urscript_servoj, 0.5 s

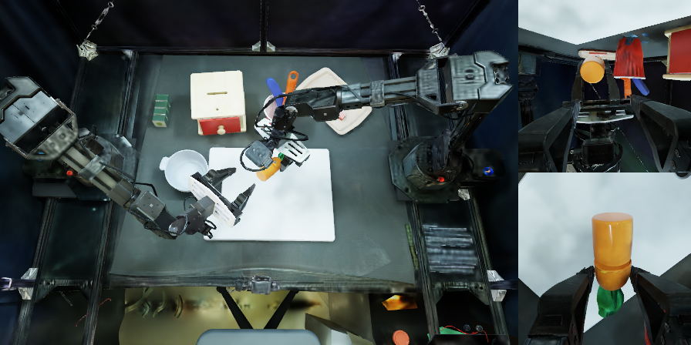R joints -8 14 10 19 60 -62, -11 -34 94, -28 14 -95, 67 74 -9, 37. L joints -38 11 27 71 67 49, -75 52 150, 63 -63 -47, 66 74 -10, 57. Camera -316 14 894, 33 0 -94, 1 -100 1
servoj([-0.1346, 0.2448, 0.1670, 0.3400, 1.0490, -1.0775]) # right
rq_move(102) # right
servoj([-0.6555, 0.1900, 0.4785, 1.2418, 1.1645, 0.8581]) # left
rq_move(17) # left

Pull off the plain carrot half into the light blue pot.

servoj([-0.1346, 0.2462, 0.1576, 0.3450, 1.0480, -1.0768]) # right
rq_move(255) # right
servoj([-0.6645, 0.1991, 0.4710, 1.2450, 1.1627, 0.8493]) # left
rq_move(14) # left
